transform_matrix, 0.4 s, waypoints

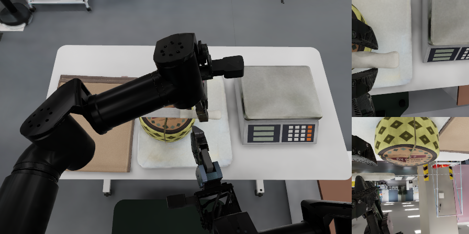R 392 -68 196, 95 26 -16, 17 -1 99, 44. L 455 -105 190, -17 -30 -94, -99 3 17, 38. Camera 170 -9 866, 37 0 -93, 2 -100 1
right matrix: -0.255 0.168 0.952 0.392 0.966 -0.009 0.260 -0.068 0.053 0.986 -0.160 0.196; gripper: 0.044
left matrix: 0.026 -0.985 -0.168 0.455 -0.954 0.026 -0.300 -0.105 0.300 0.168 -0.939 0.190; gripper: 0.038

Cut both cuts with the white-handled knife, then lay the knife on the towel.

right matrix: -0.255 0.174 0.951 0.391 0.966 -0.009 0.260 -0.068 0.054 0.985 -0.166 0.194
left matrix: 0.026 -0.985 -0.171 0.453 -0.953 0.027 -0.301 -0.106 0.301 0.171 -0.938 0.190; gripper: 0.000
